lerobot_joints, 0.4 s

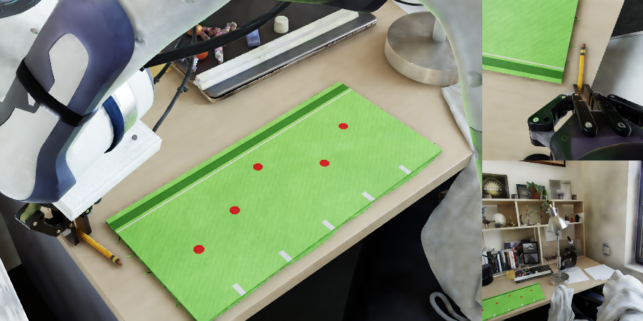R joints 35 37 18 -114 -22 148 6, 352 489 13, 0 0 -100, -88 47 0, 16. Camera -151 173 701, 69 13 -71, 18 -98 -1
{"j1.pos": 35.2, "j2.pos": 37.3, "j3.pos": 18.5, "j4.pos": -114.1, "j5.pos": -21.5, "j6.pos": 148.2, "j7.pos": 5.6, "grip.pos": 19}

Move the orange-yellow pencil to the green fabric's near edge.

{"j1.pos": 34.9, "j2.pos": 36.7, "j3.pos": 18.5, "j4.pos": -115.0, "j5.pos": -21.5, "j6.pos": 148.6, "j7.pos": 5.4, "grip.pos": 10}
